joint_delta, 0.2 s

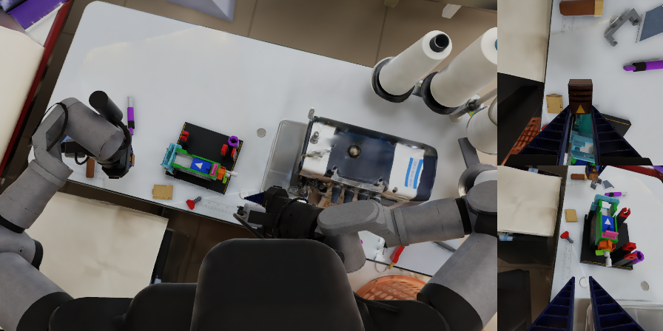R joints -59 -60 97 -134 -1 38 -47, 241 4 140, 28 69 -67, 96 -20 20, 21. L joints -36 58 -33 -97 63 88 -33, 355 296 112, -1 3 -100, 100 -3 -1, 29. Camera 145 -1 1159, 18 0 -98, 0 -100 0

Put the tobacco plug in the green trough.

R500500500500500500500501 L493496499474495508488471
